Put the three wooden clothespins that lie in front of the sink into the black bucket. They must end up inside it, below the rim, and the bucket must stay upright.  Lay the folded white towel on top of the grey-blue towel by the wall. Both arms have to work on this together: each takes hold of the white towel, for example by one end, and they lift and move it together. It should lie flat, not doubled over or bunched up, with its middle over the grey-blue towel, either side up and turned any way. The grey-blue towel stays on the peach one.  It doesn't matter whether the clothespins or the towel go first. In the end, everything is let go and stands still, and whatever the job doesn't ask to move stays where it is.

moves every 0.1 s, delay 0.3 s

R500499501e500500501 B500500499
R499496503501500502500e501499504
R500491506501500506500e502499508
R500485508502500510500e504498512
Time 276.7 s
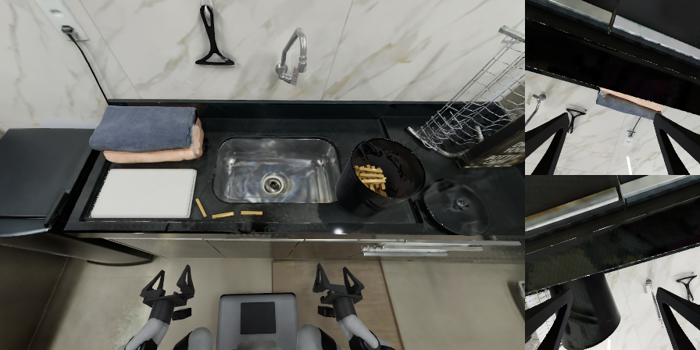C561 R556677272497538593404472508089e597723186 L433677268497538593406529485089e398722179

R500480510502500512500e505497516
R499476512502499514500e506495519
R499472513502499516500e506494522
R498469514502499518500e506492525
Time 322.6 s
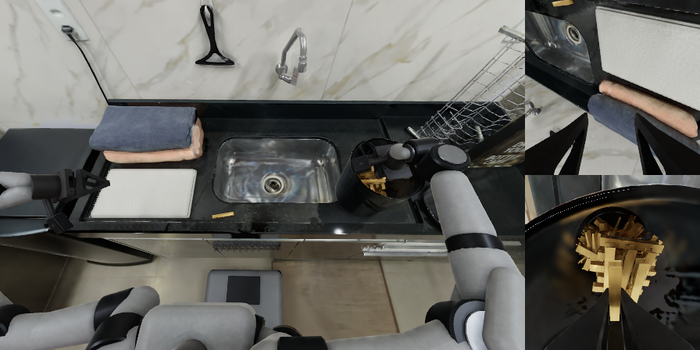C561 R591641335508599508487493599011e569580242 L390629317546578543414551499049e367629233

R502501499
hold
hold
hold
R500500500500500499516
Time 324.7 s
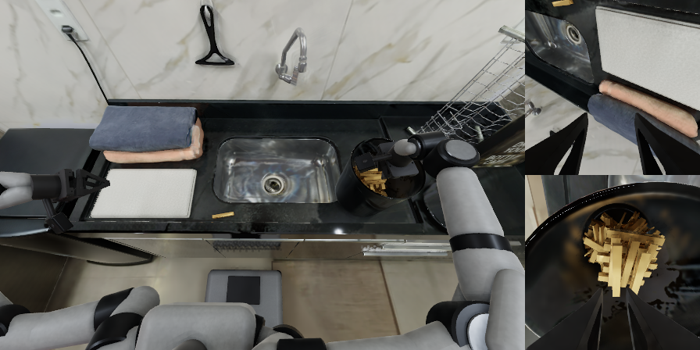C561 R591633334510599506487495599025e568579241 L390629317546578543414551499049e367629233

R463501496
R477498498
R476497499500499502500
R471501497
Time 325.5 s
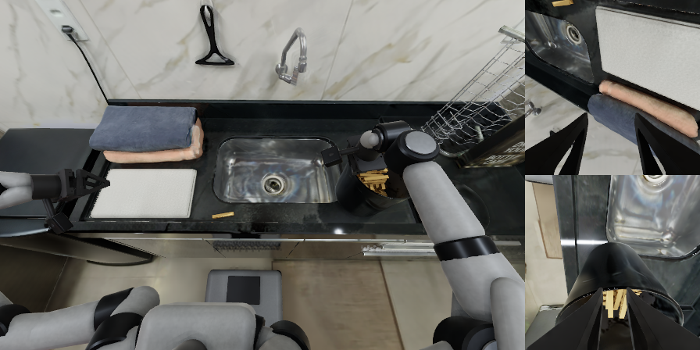C561 R567628332507600505486496599025e566576237 L390629317546578543414551499049e367629233

R463509495
R476503498
R477504498499499501500
R472508496
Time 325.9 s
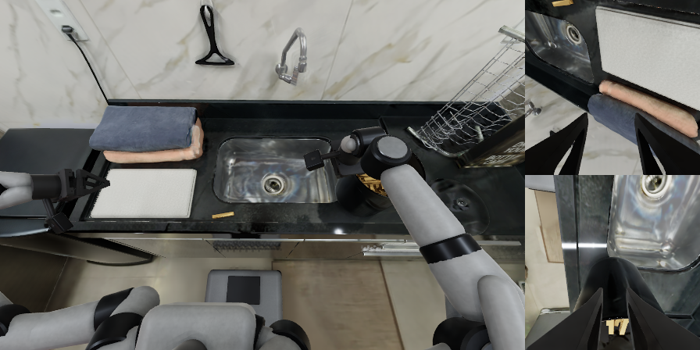C561 R554631330506600504486497599025e565575237 L390629317546578543414551499049e367629233

R463512495
R475506497
R478505498500499502500
R473509496
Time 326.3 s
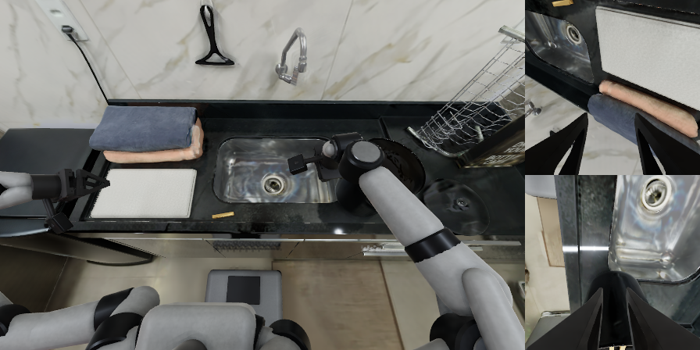C561 R544635329506600503486498599025e564574239 L390629317546578543414551499049e367629233

R464514493e492494511
R476507496e493494508
R478504498500499500500
R472507497
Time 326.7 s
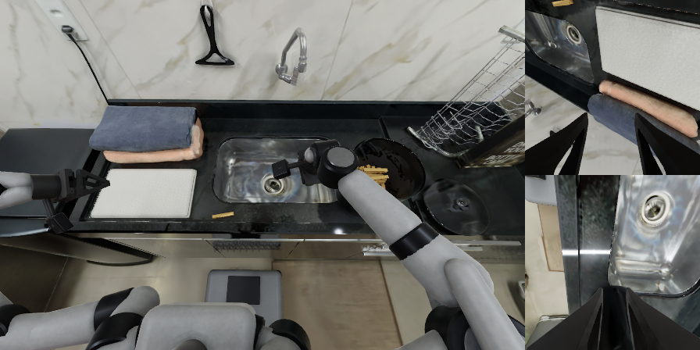C561 R533640327504600503485498599025e563574241 L390629317546578543414551499049e367629233

R462512494499499502500
R476508495
R480508497
R473511496
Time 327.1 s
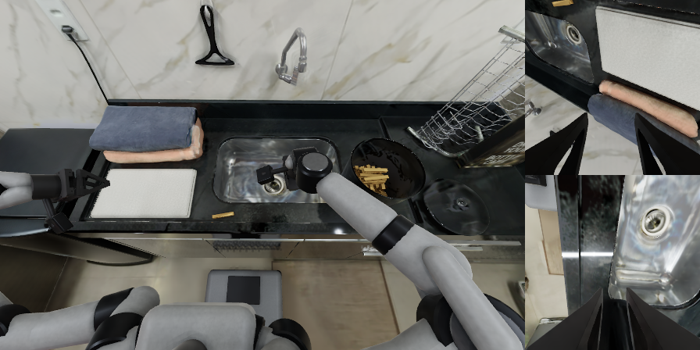C561 R525643326504600503485497599025e561573245 L390629317546578543414551499049e367629233

R462516492498498501500
R476509494498498501500
R479508496
R473511496
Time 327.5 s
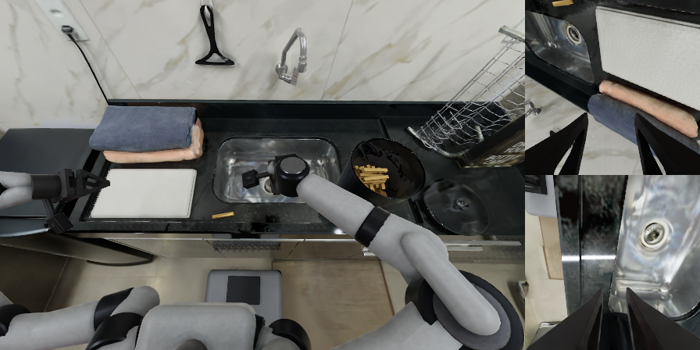C561 R513648324503600503484497599025e558573251 L390629317546578542414551499049e367629233

R462515493498498502500
R474508495498498502500
R478507497
R472509496
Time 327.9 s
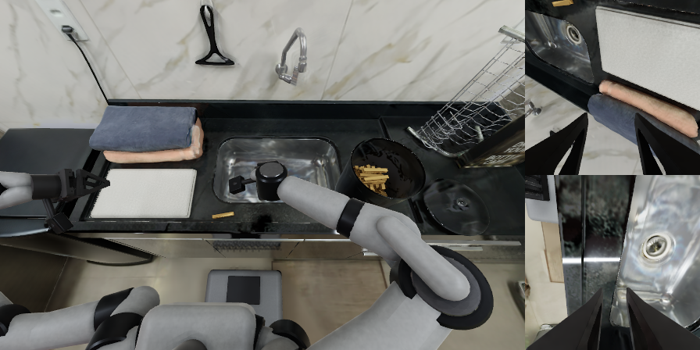C561 R503653322503600502484499599025e555574258 L390629317546578542414551499049e367629233

R462513493e487513531
R475508494e493511520
R477510495498499501500
R474511498
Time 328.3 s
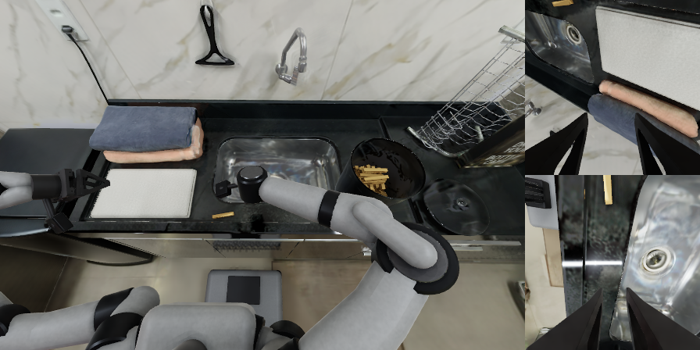C561 R493658321502600501484499599025e551576266 L390629318546578542414551499049e367629233

R466512495499499502500
R476507496
R483506499
R484505500
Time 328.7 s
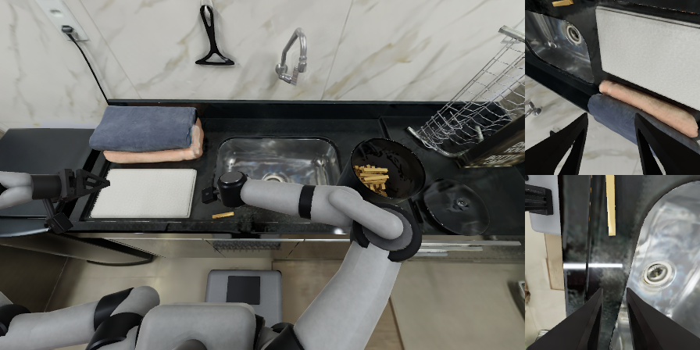C561 R482663318501600500482500598025e547581275 L390629317546578542414551499049e367629233

R482505498
R485504498
R489503500499501501500
R491501500
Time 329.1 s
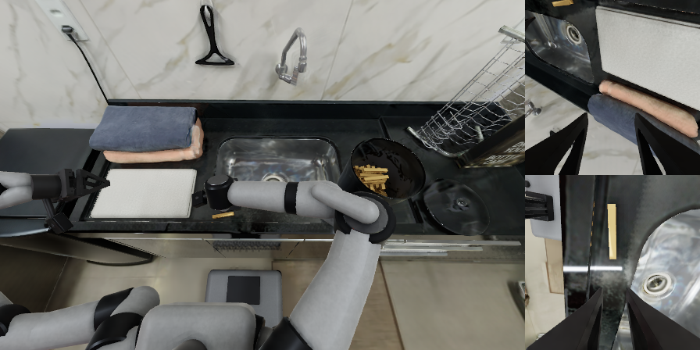C561 R475666317501600500481500598025e542585281 L390629318546578542414551499049e367629233

R493500501
R493501501
R492501501
R492501500
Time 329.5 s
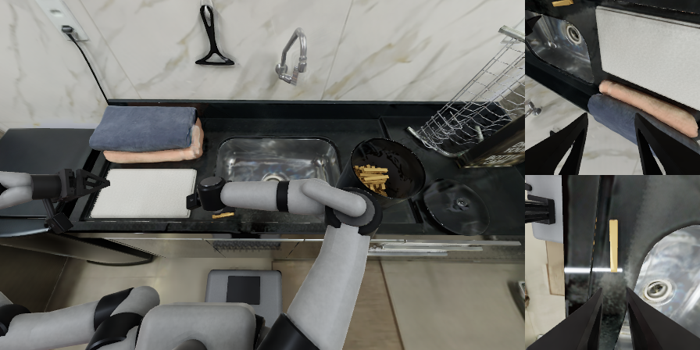C561 R471668316500600499480501598025e539587284 L390629318546578542414551499049e367629233

R495499501
R498499501
R499498502
R499498502
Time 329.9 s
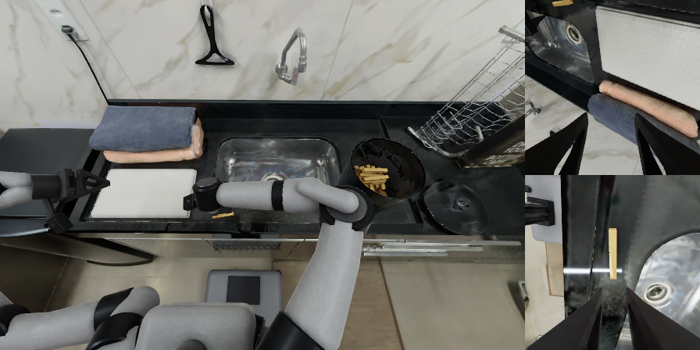C561 R468669316500600499480501598025e537589285 L390629318546578542414551499049e367629233

R499497502
R499497502
R500498501
hold
hold
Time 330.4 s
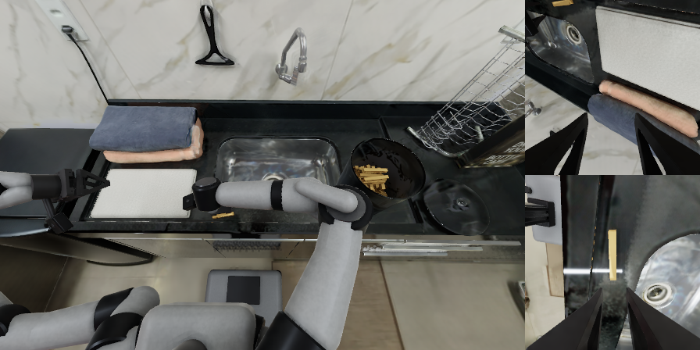C561 R468669316500600499481501598025e537589286 L390629318546578542414551499049e367629233

R496510499499499500500
R492521497
R493517497
R498517497
R499516501
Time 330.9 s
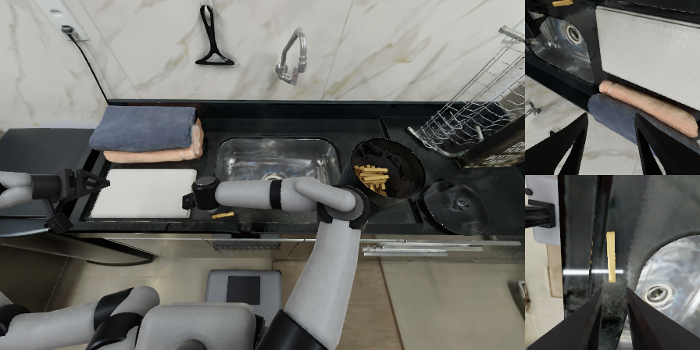C561 R468670316500600499481501598025e537590286 L390629318546578542414551499049e367629233

R500518500
R500513499
R501510501
R501509502
